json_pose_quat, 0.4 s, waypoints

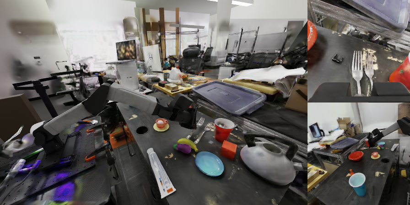R 645 -227 36, 85 6 -52, 20 -96 22, 6. Camera 267 -546 419, 39 82 -42, 88 -47 -9
{"arm": {"position": [0.645, -0.227, 0.036], "rotation": [0.047, 0.861, 0.141, 0.487], "gripper": 0.006}}

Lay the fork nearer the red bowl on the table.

{"arm": {"position": [0.645, -0.141, 0.136], "rotation": [0.074, 0.842, 0.124, 0.519], "gripper": 0.000}}
